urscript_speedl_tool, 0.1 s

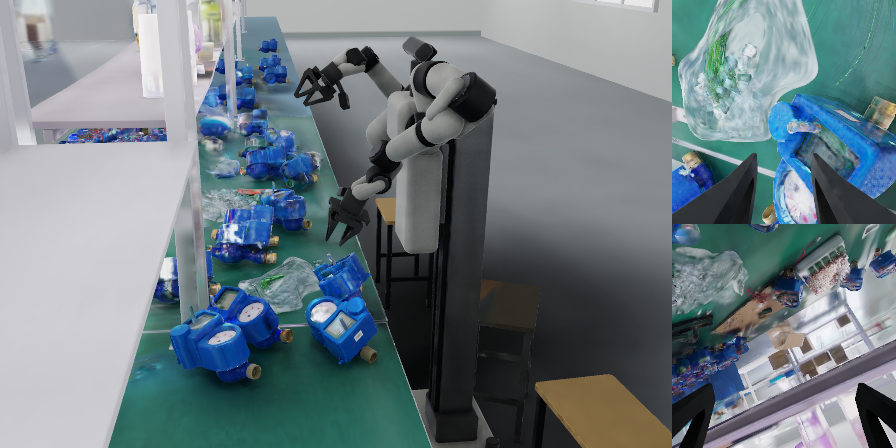R -97 386 2125, -78 62 -9, -25 -43 -87, 89. L -3 656 1687, -42 90 8, 90 41 12, 35. Camera 814, 0 34 94, 100 0 0

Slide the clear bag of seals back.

speedl(in_tool([0.000, 0.000, 0.000, 0.00, 0.00, 0.00]), a=5) # right
rq_move(3) # right
speedl(in_tool([0.089, -0.071, 0.085, -0.29, -0.01, -0.61]), a=5) # left
rq_move(156) # left
